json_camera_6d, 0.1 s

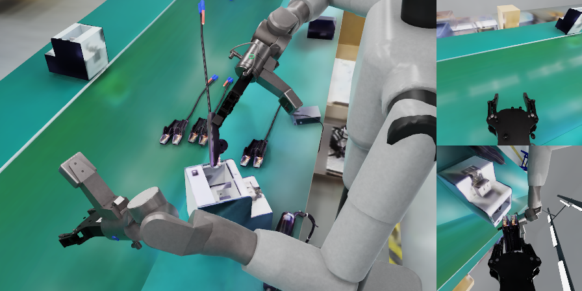R -4 -47 909, -50 80 -33, 16 -30 -94, 44. L -287 164 867, -69 15 71, 54 -54 64, 70. Camera 797, 0 -76 -64
{"right": {"position": [-0.004, -0.047, 0.909], "rotation": [0.848, 0.529, -0.023, 0.159, -0.296, -0.942], "gripper": 0.044}, "left": {"position": [-0.287, 0.164, 0.867], "rotation": [-0.480, -0.828, -0.289, 0.542, -0.540, 0.644], "gripper": 0.070}}

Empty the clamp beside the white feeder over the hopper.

{"right": {"position": [-0.005, -0.048, 0.910], "rotation": [0.813, 0.570, 0.122, 0.319, -0.259, -0.912], "gripper": 0.000}, "left": {"position": [-0.287, 0.164, 0.867], "rotation": [-0.480, -0.828, -0.289, 0.542, -0.540, 0.644], "gripper": 0.070}}
